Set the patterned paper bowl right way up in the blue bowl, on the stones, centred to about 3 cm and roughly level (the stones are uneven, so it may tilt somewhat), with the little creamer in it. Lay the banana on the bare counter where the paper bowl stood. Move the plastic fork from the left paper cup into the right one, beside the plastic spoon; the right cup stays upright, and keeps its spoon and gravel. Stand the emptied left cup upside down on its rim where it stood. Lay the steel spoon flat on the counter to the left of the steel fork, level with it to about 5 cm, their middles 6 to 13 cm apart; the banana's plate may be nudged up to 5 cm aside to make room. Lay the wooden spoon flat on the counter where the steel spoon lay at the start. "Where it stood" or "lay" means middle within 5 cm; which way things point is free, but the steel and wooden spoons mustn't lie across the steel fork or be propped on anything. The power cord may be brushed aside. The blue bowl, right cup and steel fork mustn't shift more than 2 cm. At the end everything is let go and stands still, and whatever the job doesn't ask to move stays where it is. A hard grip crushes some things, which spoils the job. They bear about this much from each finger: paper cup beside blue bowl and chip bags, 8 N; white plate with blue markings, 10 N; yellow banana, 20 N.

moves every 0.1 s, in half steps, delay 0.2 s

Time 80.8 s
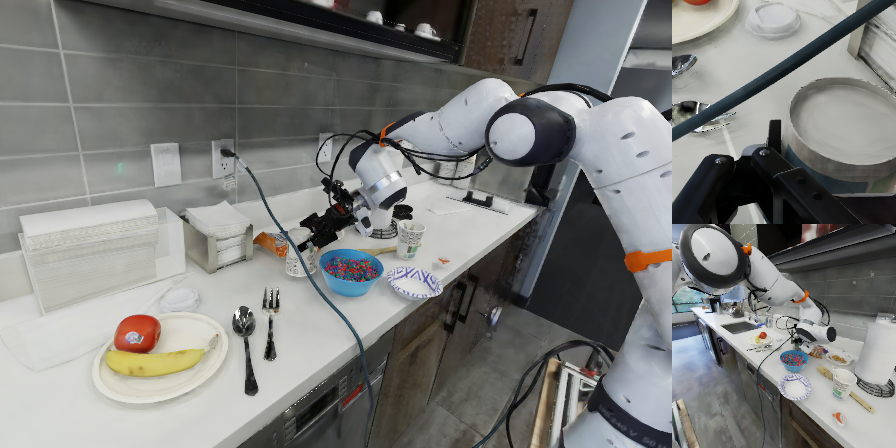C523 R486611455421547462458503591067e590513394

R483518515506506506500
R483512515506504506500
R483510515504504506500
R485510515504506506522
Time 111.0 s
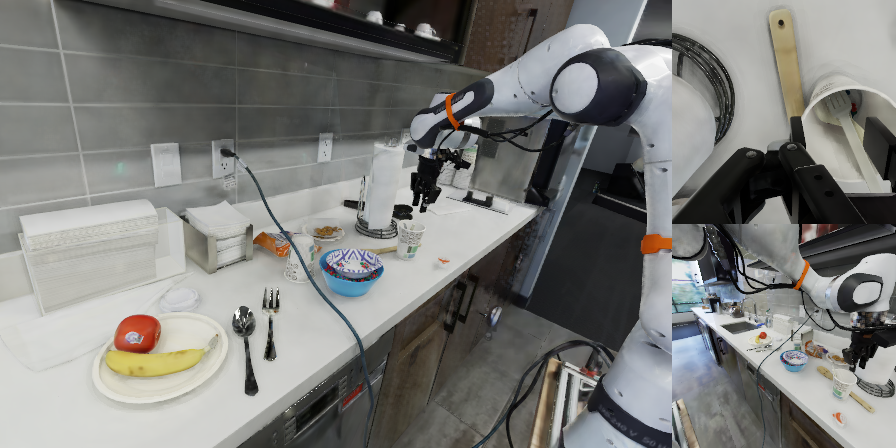C523 R582596509499600509535509407042e613496392

R517562563486482505500
R507548550490486503500
R498546538492488504500
R493542528494490504500
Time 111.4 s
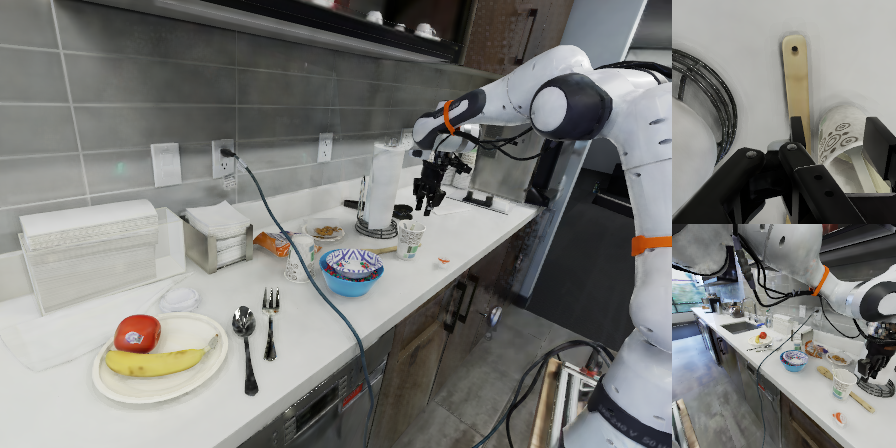C523 R587603516497600503542504410042e613504401

R491540522494492504500
R493538518494492504500
R495534516494494504500
R495530516496494506500
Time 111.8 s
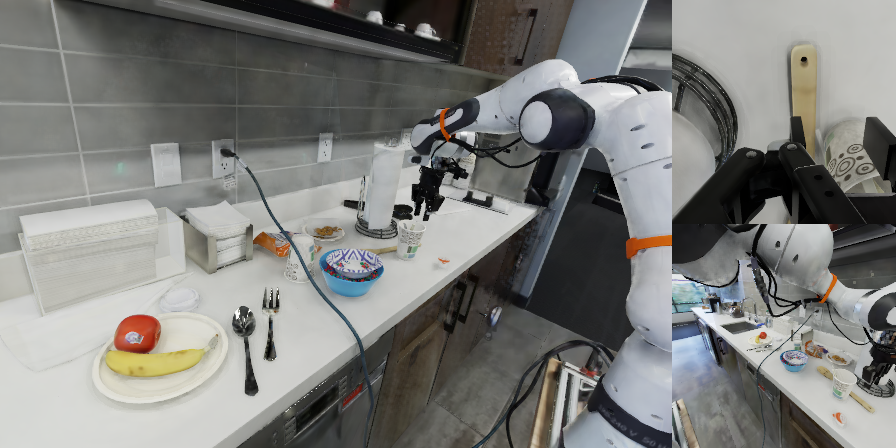C523 R587608518497600500546502411042e613509405

R495528514496496506500
R495526514496496506500
R495526512496496504500
R495522512496496504500
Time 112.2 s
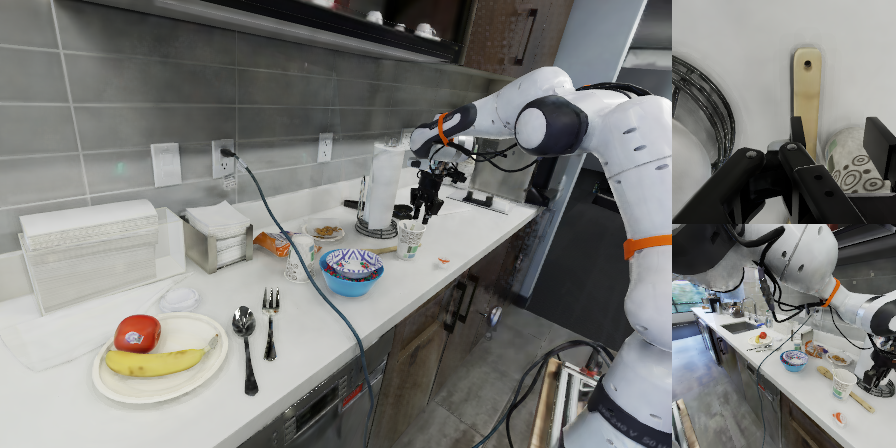C523 R587612519495600498548501413042e613511408

R495518510
R493512510
R494510508
R494508508
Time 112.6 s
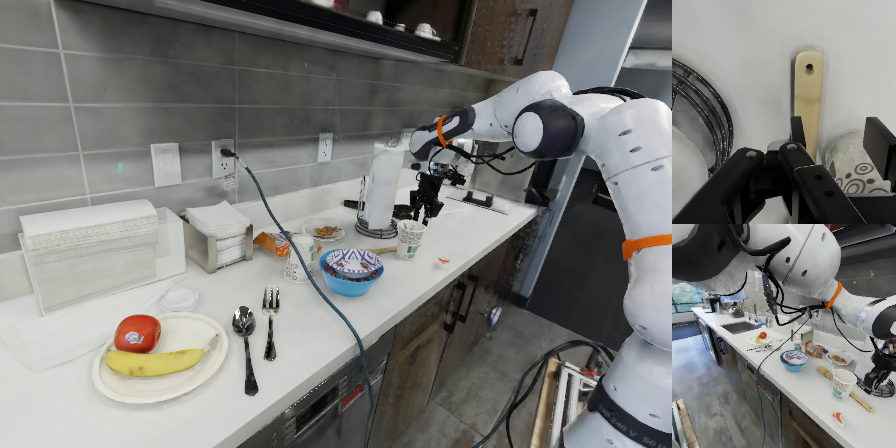C523 R588613520495600497549500413042e613513409

R496508508
R498508508
R500506506
R498504504
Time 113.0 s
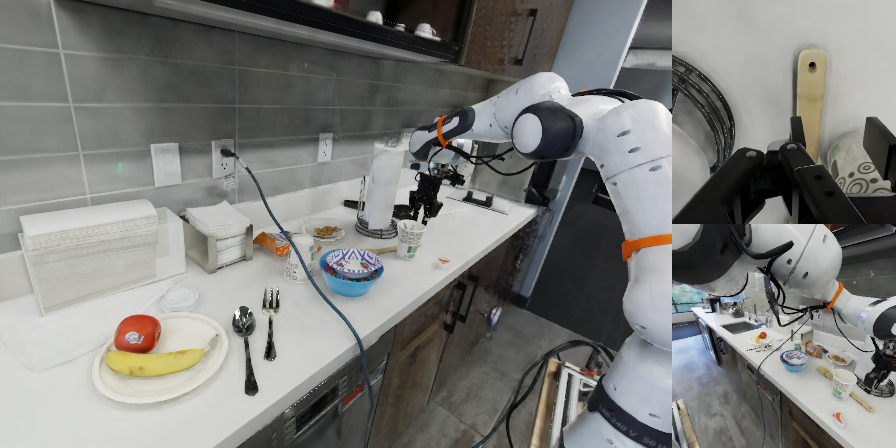C523 R587614520494600497550500413042e613514409

hold
hold
hold
hold
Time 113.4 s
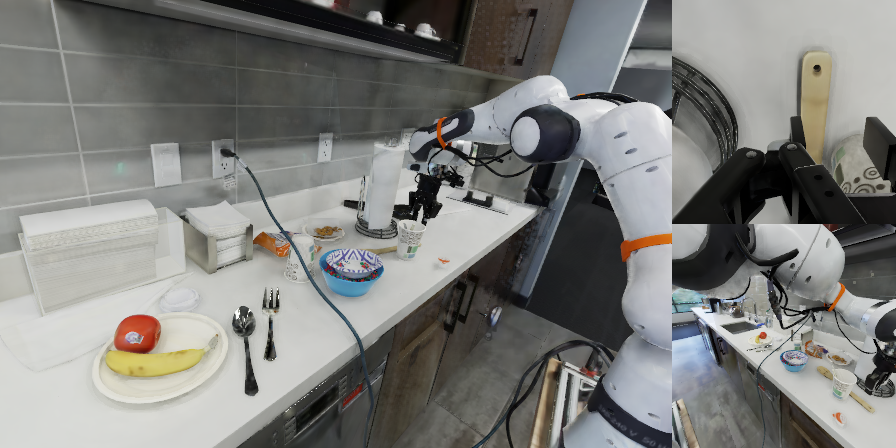C523 R587614521494600496550500413042e613515410

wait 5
R500530498
R498560498
R498570498
R494588502
R494596506
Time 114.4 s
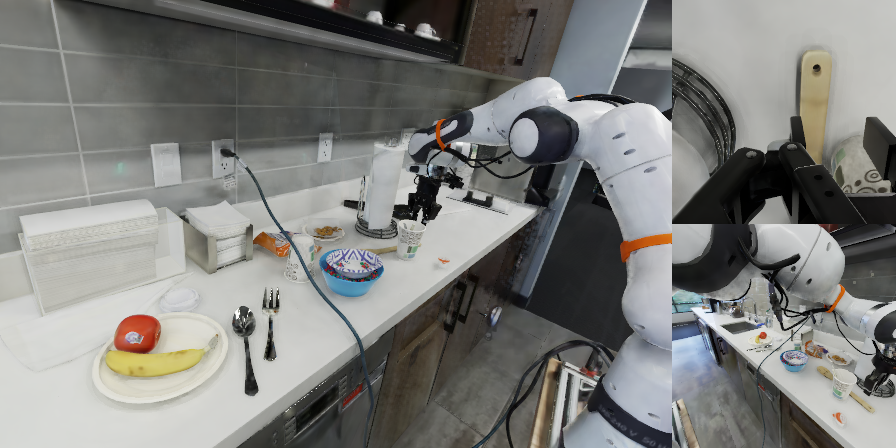C523 R587619520494600495550499413042e613517411

R494584506
R496570506
R496556508
R496532508
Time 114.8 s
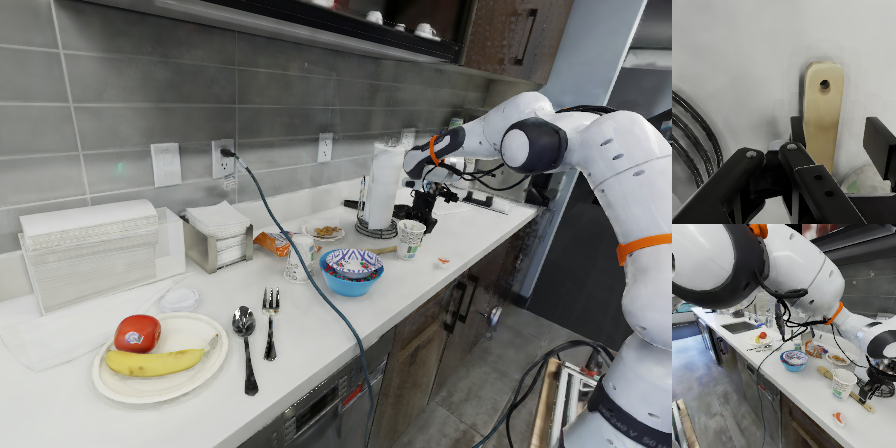C523 R586631519495600494550498413042e612521414

R498518508
R497506510
R497504510
R498504508504500502460
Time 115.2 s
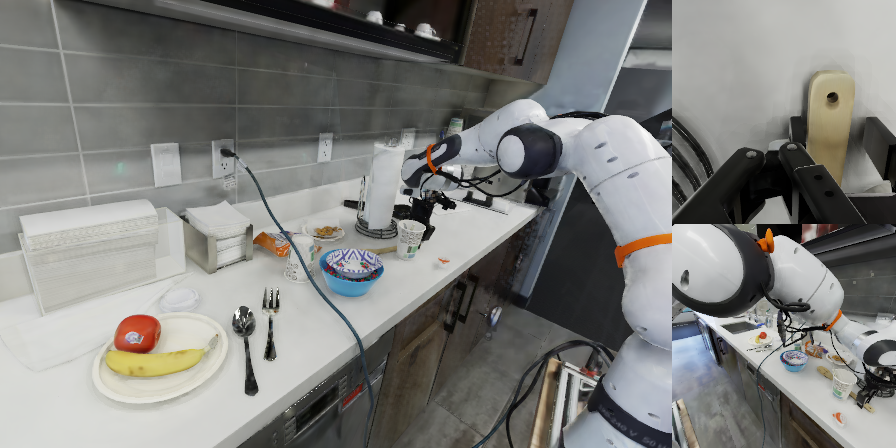C523 R586635519495600494550498413042e611524415

R498504508504500502460
R500504506504498502462
R502504502502498500471
R502506500502500500476
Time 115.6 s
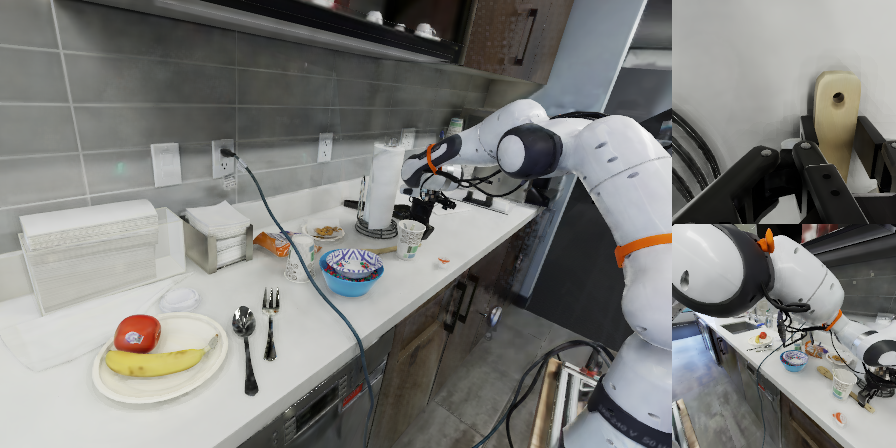C523 R585635521494600496550500413025e612524415

R502506498500500500476
R502506496500500500476
R502506496
R502504496
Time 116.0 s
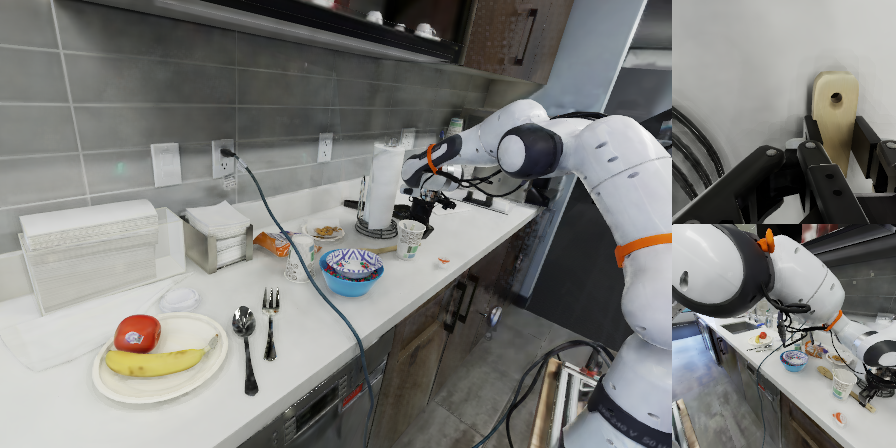C523 R585635521494600496550500413025e612523415

R502504496
R502504496
R493472510
R485440523
R485396523
R489358519
R495378510
R502412500
R506450494496502494490
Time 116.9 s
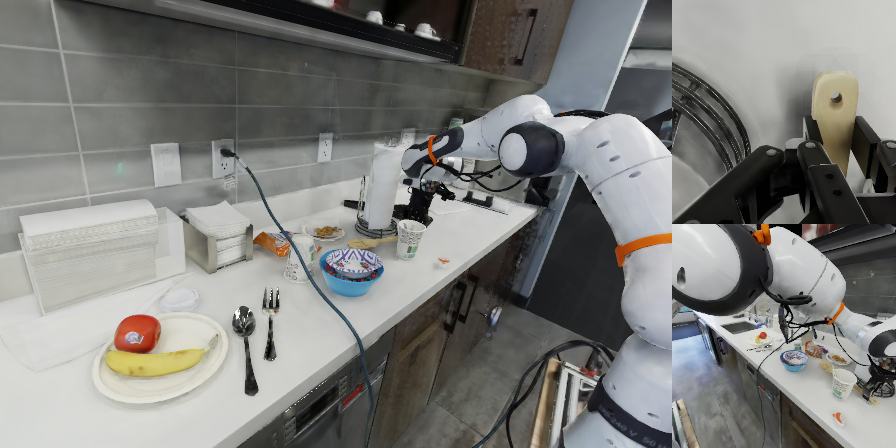C523 R583623525492600498551503414025e612522414

R506478492494502494490
R506486492494502494490
R506484494496502494490
R506484498498504494490
